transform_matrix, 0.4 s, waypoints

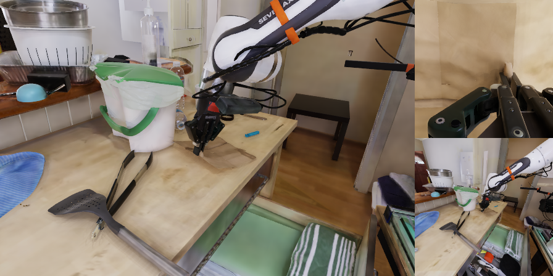R 641 -98 45, 19 15 -97, 51 83 22, 9. Camera 443 521 401, 24 -86 -44, -96 -29 3
matrix: -0.842 0.506 0.189 0.641 0.534 0.833 0.147 -0.098 -0.083 0.225 -0.971 0.045; gripper: 0.009

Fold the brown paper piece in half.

matrix: -0.835 0.404 0.374 0.612 0.544 0.705 0.455 -0.143 -0.080 0.583 -0.808 0.105; gripper: 0.000
